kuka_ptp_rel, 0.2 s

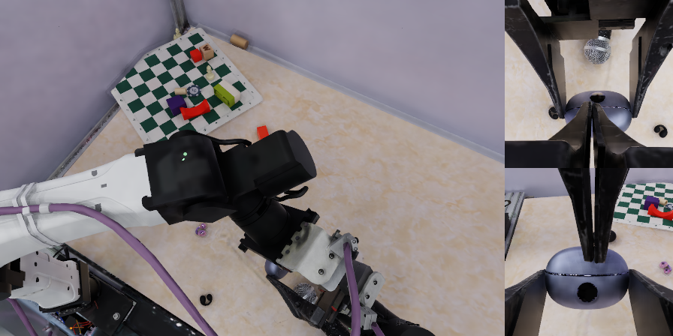R joints 28 83 23 71 -54 9, 232 -23 208, 11 99 11, 99 -11 -2, 65. L joints -44 96 97 -57 34 44, 237 -23 248, -8 -71 -70, -99 13 -3, 0. Camera 142 -5 753, 35 19 -92, 49 -87 1

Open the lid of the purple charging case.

R: GRIP(23.5)
L: PTP_REL {A1 0.45, A2 -0.36, A3 -0.81, A4 -0.13, A5 0.36, A6 0.52}
